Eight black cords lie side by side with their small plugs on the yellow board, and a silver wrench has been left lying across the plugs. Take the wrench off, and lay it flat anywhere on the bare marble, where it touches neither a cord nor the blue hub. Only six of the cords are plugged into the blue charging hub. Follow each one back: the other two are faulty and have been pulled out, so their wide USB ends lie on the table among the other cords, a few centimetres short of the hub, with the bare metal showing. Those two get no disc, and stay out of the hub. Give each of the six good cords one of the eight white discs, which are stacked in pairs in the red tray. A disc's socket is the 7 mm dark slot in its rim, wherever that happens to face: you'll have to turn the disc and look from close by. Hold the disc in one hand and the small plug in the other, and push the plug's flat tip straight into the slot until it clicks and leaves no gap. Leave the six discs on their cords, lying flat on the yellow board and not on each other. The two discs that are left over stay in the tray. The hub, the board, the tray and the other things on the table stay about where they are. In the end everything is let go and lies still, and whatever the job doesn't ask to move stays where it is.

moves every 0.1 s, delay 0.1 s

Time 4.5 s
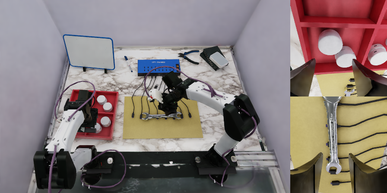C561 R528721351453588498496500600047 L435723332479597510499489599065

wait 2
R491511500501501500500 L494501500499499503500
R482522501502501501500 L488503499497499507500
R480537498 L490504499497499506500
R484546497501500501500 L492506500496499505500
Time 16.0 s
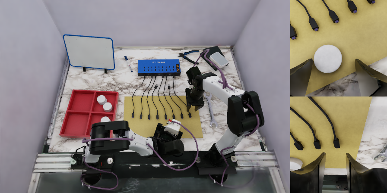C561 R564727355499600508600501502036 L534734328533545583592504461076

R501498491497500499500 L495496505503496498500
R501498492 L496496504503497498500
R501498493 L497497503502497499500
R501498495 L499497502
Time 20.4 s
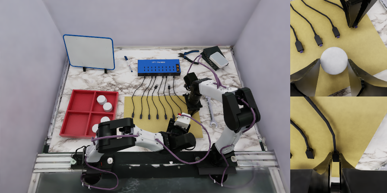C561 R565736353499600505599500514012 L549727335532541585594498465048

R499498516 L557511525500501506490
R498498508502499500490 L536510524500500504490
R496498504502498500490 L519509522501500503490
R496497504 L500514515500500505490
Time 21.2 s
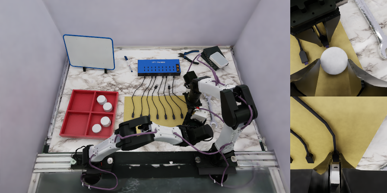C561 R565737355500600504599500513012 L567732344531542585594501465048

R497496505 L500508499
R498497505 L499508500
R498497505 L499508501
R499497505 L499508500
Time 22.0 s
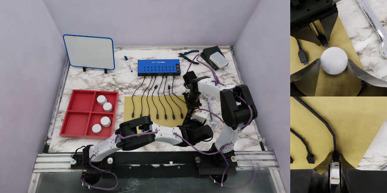C561 R564737356500600505599500513011 L567733344531543585593502464048

R499497503
R500498502
hold
hold
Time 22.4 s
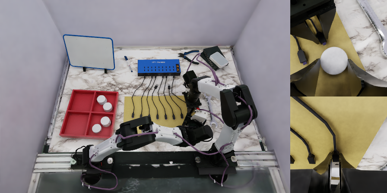C561 R564737356500600506599500514011 L567733344532543585593503464048

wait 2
R501499497
R501499494
R502499492
R502501491
R503505489
R503508488496500499490
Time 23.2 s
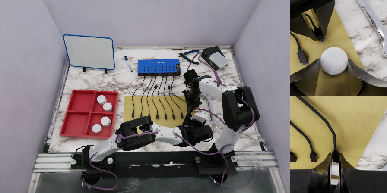C561 R564735357498600509599500514012 L567734344532543585593503464048

R503509488496500499490
R503508488496500499490
R503508488496500499490
R503507489496500499490
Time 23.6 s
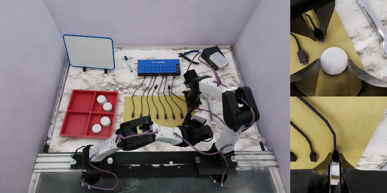C561 R564735357499600509599500514012 L567734344532543585593503464048

R502505492
R501503496
R501502497
R500501498
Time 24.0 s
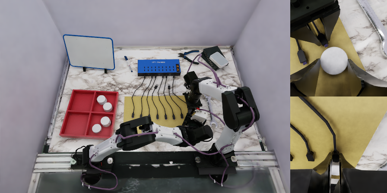C561 R565736355499600507599500514012 L567734344532543585593503464048

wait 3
R500502497
R500503496498499501490
R500503495
R500501495498499501490
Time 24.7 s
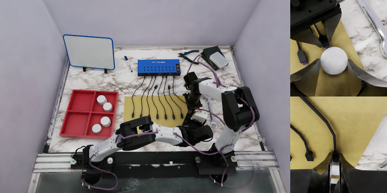C561 R565737354500600506599500514012 L567734344532543585593503464048

R500501496
R500501497
R500501497
R500501497
R500501496
R500501496
R500500497
R500500497
R501500497
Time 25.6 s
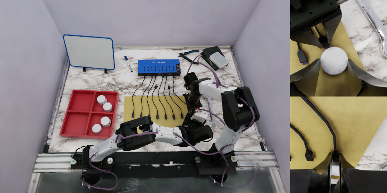C561 R565737354499600505599500515012 L567734344532543585593503464048

R501500498
hold
R501500498
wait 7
R501499496498501499490 L498505499500500502490
R502497494 L497509498499500503490
R503496489496501499490 L496508499500500503490
R504495485494501498490 L495507501500500503490
R506495476490501497490 L493506505501498503490
R508495467486501497490 L490505510501497503490
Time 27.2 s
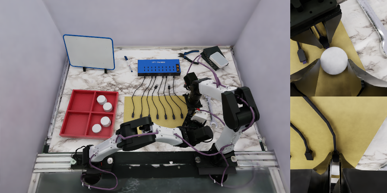C561 R565737353499600504599500515012 L567733343531542585593503464048

R509496462483501496490 L488504514502495504490
R511496456481501495490 L485504519503494504490
R511496456481501495490 L485503520503494504490
R511497456481501495490 L485503520502493504490
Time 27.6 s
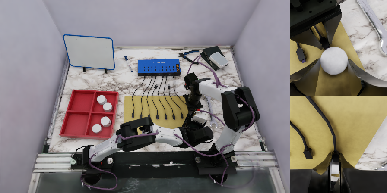C561 R565737351499600502599500515012 L567733343532542585593503464048

R510497461482501496490 L484503521502493504490
R510497461482501496490 L484503521502493504490
R508497470486501496490 L487504517502495504490
R506498477490501497490 L489505514501496503490
R504499482492501498490 L490506512500497503490
R504500487494501498490 L492506510500498503490
R503500490495501498490 L493506509499498503490
R502500493498501499490 L494505508
R502499496500501499490 L495504507499499502490
R501499499502501499490 L496503506
R500498502504501499490 L498502505499499501490
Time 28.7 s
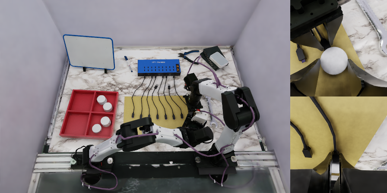C561 R565737351499600502599500515012 L567734343532542585593503464048

R499498505506501500490 L499501503499500500490
R499498505505501500490 L499501504
R499498505504501500490 L499501504
R499499505503501500490 L499501504
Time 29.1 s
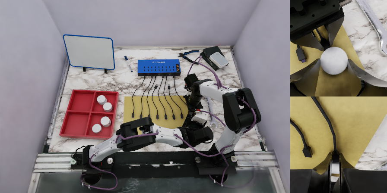C561 R565737351499600504599501515012 L567734343532542585593503464048

R499499505503501500490 L499500504
R499499505503501500490 L499501504
R499499505503501500490 L499501503
R499499505 L499501503
R499499504 L499501503
R499499504 L499501503
R499499503 L499500503
R499499503 L499500503
R499499503 L499501503
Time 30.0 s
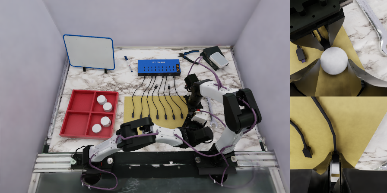C561 R565737351499600505599501514012 L567734343532542585593503464048

R499499503 L499501503
R499499503 L499501502
R499499502 L499501502
R499499502 L499501502
R499499502 L499501502
R499499502
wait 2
R500498502 L500498498
R501498502 L500495496
R500498502500499500514 L500495496500500501514
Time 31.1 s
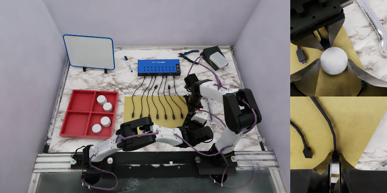C561 R565737351499600506599500514012 L567734343532542585593503464048

R501498502500499500513 L500496496500500501509
R500498502500499500513 L500496496500500501508
R501498502 L503493496
R501498502 L506490495500500497500
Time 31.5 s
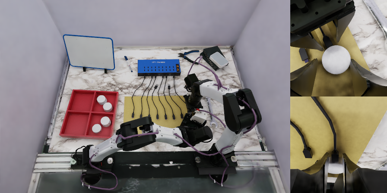C561 R565737351499600506599500514024 L566735343530544585593506464058

R500498502 L506489495501500496500
R500498502 L507489496501500496500
R502487505500501500500 L507475493501500495500
R504477507500502500500 L508461492501500494500
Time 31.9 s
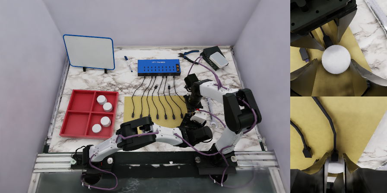C561 R565737351499600505599500514024 L565735343529544585593506464058

R498468512 L507452491501500494500
R493464512 L508443489501500493500
R480475506499503500500 L489439491502500491500
R470489497498505499500 L469440493502500491500
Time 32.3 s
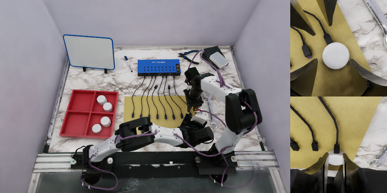C561 R564728357498600508599500514024 L565732341529545584593507464058

R464500488496506499507 L439452499501499493500
R464504486496507498507 L425463505501497493500
R469505491497508498507 L418477505495492493500
R472504493498508498500 L415486504490487493500
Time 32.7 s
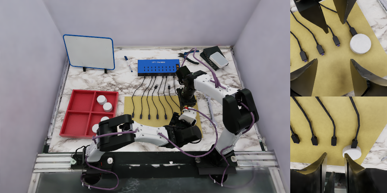C561 R553724354498600507599501514031 L545722339528546584593507465058

R475504495499507498500 L416491500483479490500
R477504496499506498500 L413496494477474490500
R481506496499506498500 L413499493473471490500
R484507497499505498500 L411503492471470491500
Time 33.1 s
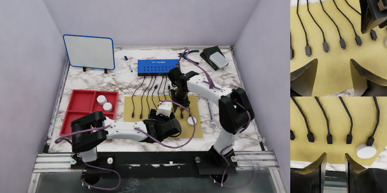C561 R545724352498600507599501512033 L520718341516556581599496483058

R491509494499504498500 L410505490470470493500
R497510493499503498500 L412506487470471493500
R501510494499503498500 L414506485470473493500
R503510494499503497500 L416506483469474493500
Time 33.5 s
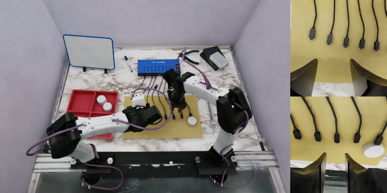C561 R541724351498600507599501511033 L494717342498574567598487517058

R504510495499503497500 L417505484469475493500
R504510495499502497500 L420504484470477492500
R504510495499502498500 L424504488473478492504
R504510495498502498500 L428502492475480491500
